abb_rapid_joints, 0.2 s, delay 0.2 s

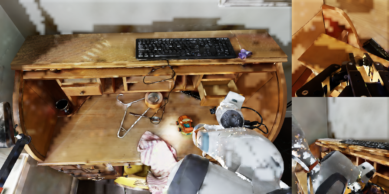R joints -27 33 -7 -113 -23 193 -20, 669 -377 368, 62 -35 -71, -6 87 -48, 21. Camera 221 21 1082, 57 1 -82, 3 -100 0
MoveAbsJ [-26.6,33.3,-7.3,-113.1,-23.0,193.5,-20.4], vmax, fine, tool0;
g_MoveTo 21.3;

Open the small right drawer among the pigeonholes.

MoveAbsJ [-26.7,33.2,-7.2,-113.3,-22.9,193.5,-20.5], vmax, fine, tool0;
g_MoveTo 62.1;
